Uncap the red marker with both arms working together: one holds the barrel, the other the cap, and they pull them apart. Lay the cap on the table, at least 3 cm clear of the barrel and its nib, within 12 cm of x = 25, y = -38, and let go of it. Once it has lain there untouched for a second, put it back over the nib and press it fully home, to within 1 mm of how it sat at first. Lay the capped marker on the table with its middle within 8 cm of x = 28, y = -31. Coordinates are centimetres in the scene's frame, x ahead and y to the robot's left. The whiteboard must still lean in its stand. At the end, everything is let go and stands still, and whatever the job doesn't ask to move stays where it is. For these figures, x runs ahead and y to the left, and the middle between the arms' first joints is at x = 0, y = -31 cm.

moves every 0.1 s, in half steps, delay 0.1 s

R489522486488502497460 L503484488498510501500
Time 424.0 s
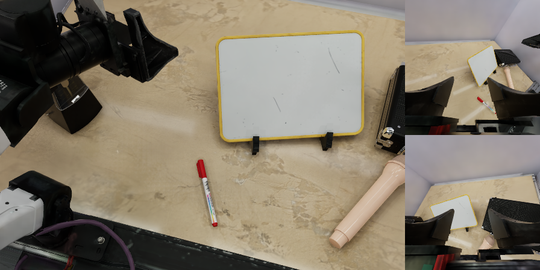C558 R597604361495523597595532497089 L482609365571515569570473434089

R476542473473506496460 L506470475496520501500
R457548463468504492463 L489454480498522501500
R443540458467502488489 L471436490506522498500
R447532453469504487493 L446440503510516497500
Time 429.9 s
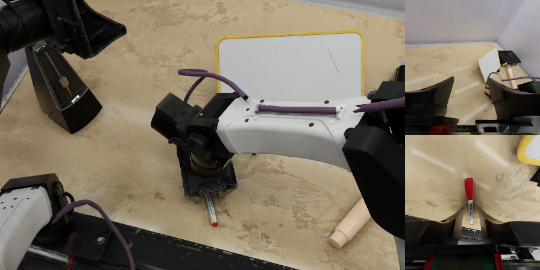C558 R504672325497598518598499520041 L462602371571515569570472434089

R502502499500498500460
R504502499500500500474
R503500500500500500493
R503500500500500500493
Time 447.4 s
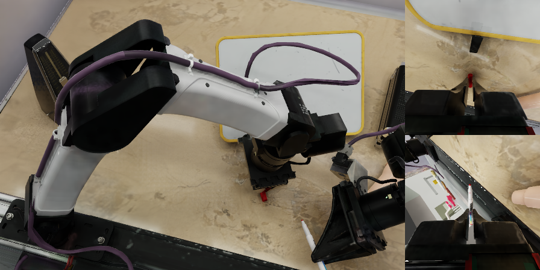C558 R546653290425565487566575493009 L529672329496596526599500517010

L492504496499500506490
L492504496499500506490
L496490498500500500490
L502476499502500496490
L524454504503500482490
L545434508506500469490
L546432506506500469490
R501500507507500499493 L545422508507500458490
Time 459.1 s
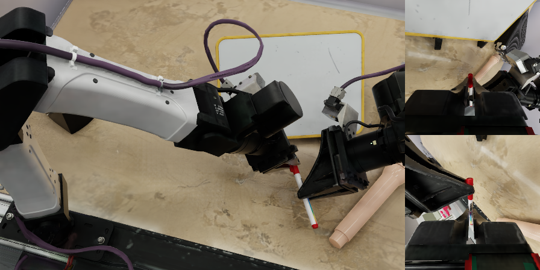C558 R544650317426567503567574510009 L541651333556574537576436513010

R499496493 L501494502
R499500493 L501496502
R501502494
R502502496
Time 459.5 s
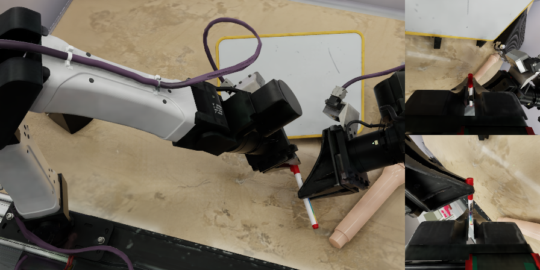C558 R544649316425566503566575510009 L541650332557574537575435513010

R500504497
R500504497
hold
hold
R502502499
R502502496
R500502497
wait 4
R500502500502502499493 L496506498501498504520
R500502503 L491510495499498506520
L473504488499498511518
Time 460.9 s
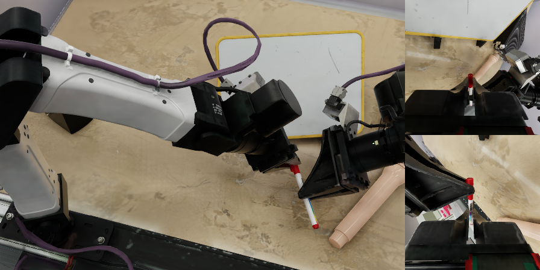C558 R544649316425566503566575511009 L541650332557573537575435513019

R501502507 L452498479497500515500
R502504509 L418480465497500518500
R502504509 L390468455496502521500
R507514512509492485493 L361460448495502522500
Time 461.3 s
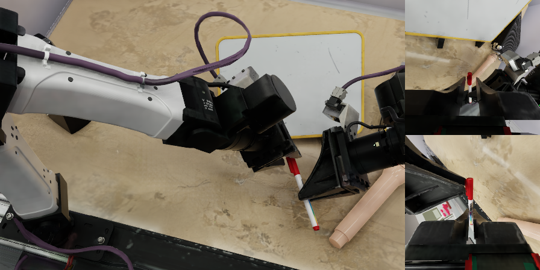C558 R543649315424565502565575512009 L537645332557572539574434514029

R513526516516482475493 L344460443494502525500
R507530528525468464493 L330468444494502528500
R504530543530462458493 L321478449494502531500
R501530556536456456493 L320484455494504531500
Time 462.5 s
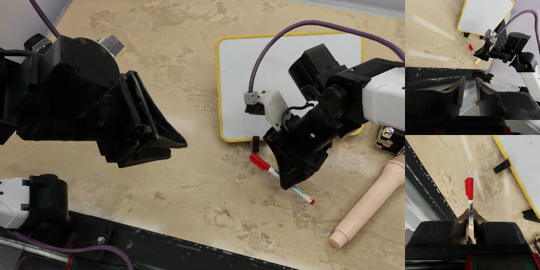C558 R538658326461592496555526579009 L490616320562568540570429513029

R496526565542454456493 L487514490496504514500
R494522563538464464493 L490510490497504512500
R492516560534472472493 L492506493496502508500
R493518562528484480493 L495504494497502505500
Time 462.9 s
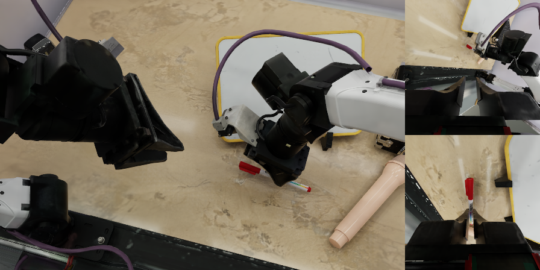C558 R536662329478598500534507594009 L489617320559571539573433513029

R493520565524492486493 L497504497
R494516559520500489493
R494510551518504493493
R495500545516504495493
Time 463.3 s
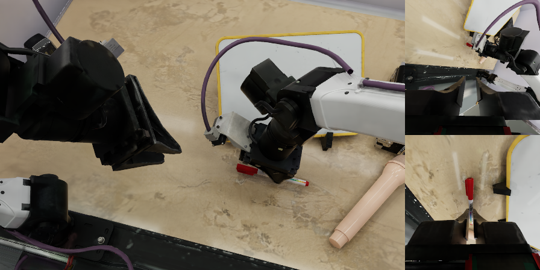C558 R536666331483599502527502596009 L488618319557573538575435513029

R494496543517506496493
R493496542517506496493
R494498541515506496493
R495498535513506497493
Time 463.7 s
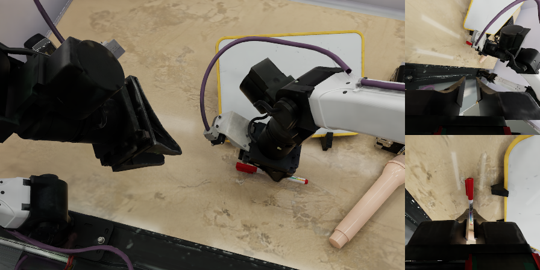C558 R536666333484599505526500596009 L488618319558573537575435513029

R496500524509506498493
R500502510506504498493
hold
hold
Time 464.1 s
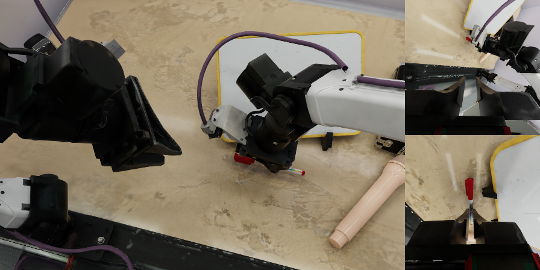C558 R535665337485598510527494596009 L488618319558573537575435513029

R502500496
R501502494
R501502494
R501502494
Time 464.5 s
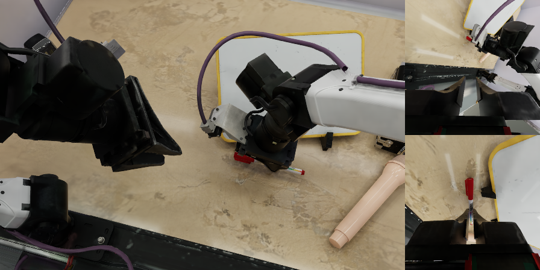C558 R535665337485598511528494596009 L488618319558573537575435513029

R502502496
R502502496
R502500496
R502500496
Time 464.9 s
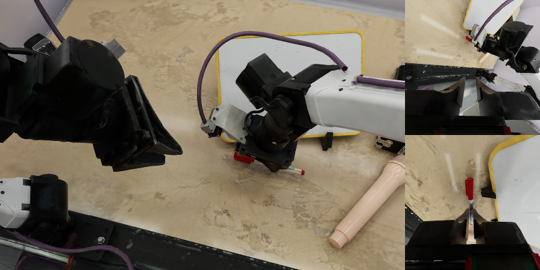C558 R535665337485598511529494596009 L488618319558573537574434513029

R503502497
R503500497
R503500497
R503502497
R503500497
R503500497
R503510500
R503520503
R503520503
R502526506
R499526508
R498526510
R498526510
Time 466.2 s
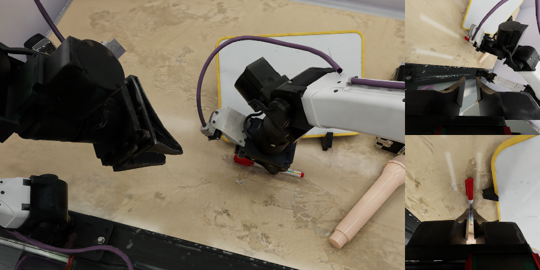C558 R535668337486599510528494596009 L488618319558573537574434513029

R499526508
R498524507
R498522507
R498518507
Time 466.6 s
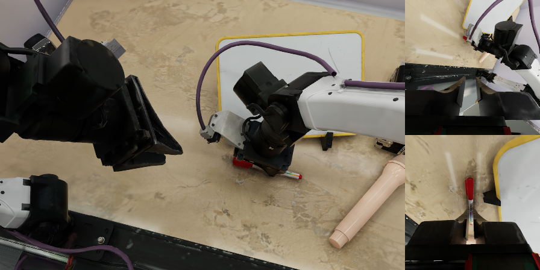C558 R535671337486599510528495596009 L488618319558573537574434513029

R498512507
R499510506
R501508504
R501508504
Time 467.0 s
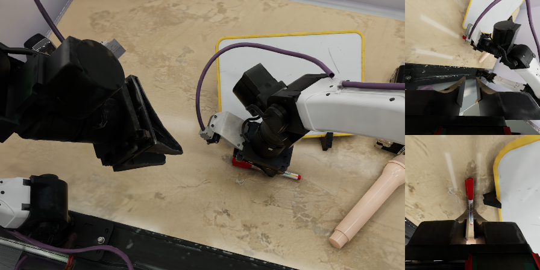C558 R535672338486598510528494596009 L488618319558573537574434513029

R501508504
R501506504
R501506504
R501504502
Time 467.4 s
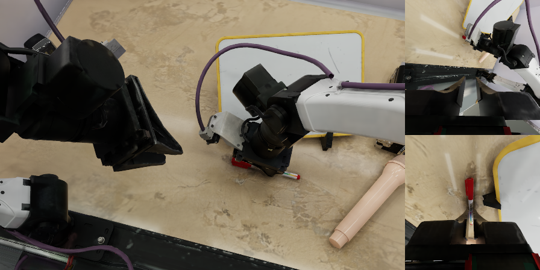C558 R534672338485598511528494596009 L488618319558573537574434513029

R503504500
R503504500
R503502497499500498519
R503498495497500497519
R508494488495500497516
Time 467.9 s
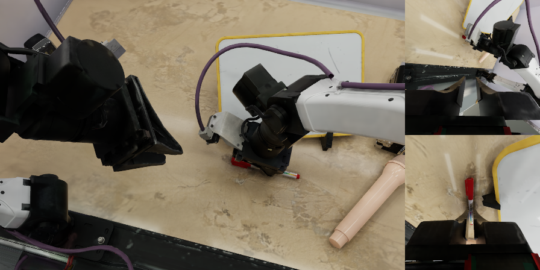C558 R534672339485598512528492596017 L488618319558573537574434513029

R510490471486500496500
R519472457482502491500
R529456443478502489500
R520412448485502494500
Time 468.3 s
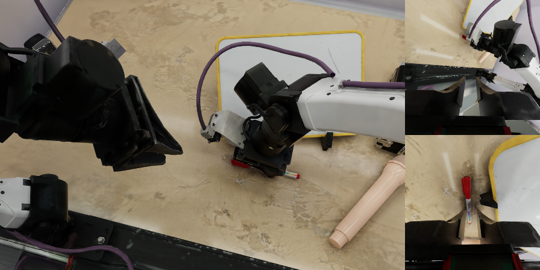C558 R536672338488599510528494596026 L488618319558573537574434513029

R504368466497502503500
R482350487509502511500
R472354497515500516500
R478402489509502511500
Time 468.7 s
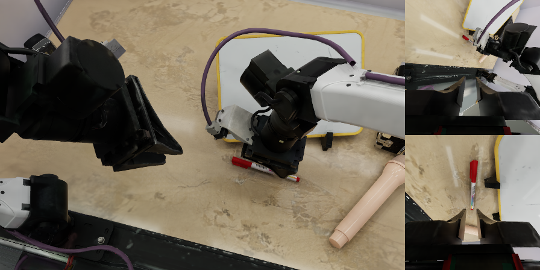C558 R538660335489599508527495596026 L488618319558573537574434513029

R489444480
R493464482
R493468485
R490466490
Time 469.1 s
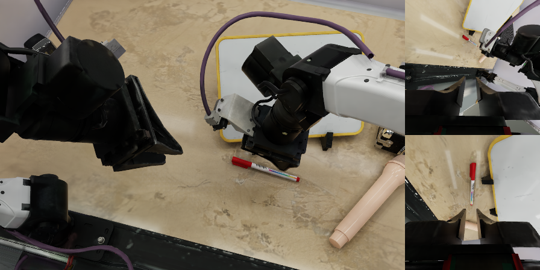C558 R537654334487599510527494596026 L488618319558573537574434513029

R488468492
R488468494504502505500
R492474496504502505500
R496482498
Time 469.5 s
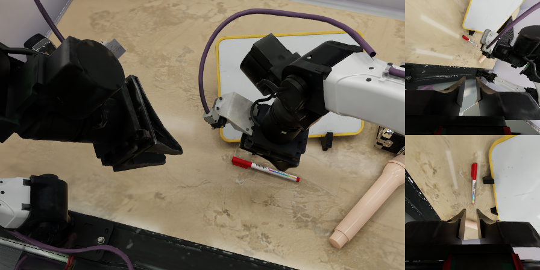C558 R536651333487599510528494596026 L488618319558573537574434513029

R500494500
hold
R501504502
R501504502
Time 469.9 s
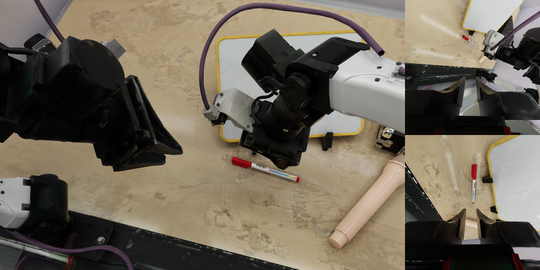C558 R536649333485598511529494596026 L488618319558573537574434513029

R501504502
R501504502
R501504502
R501504502
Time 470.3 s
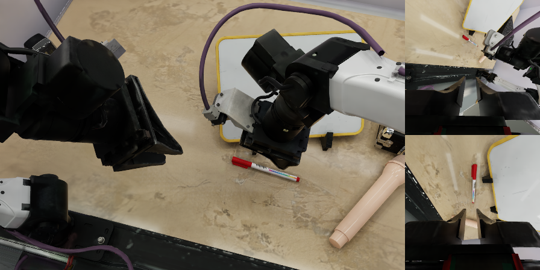C558 R536649333485598511529494596026 L488618319558573537574434513029

R501504502
R500504500
R500504500
R498504501
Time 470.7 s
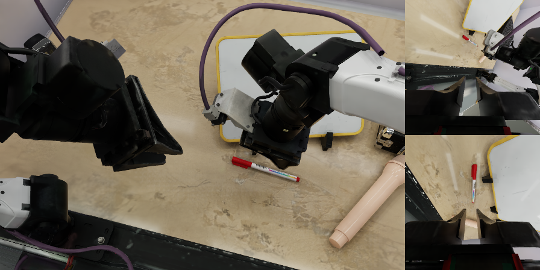C558 R536649333485598511529494596026 L488618319558573537574434513029

R501504502
R501504502
R500504500
hold
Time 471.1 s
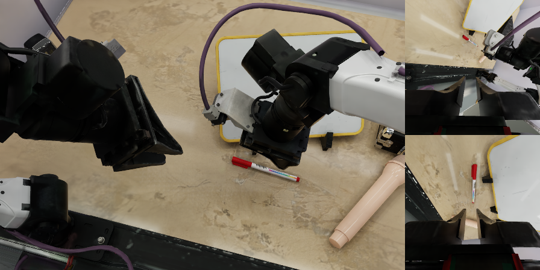C558 R536649333485598511529494596026 L488618319558573537574434513029

done
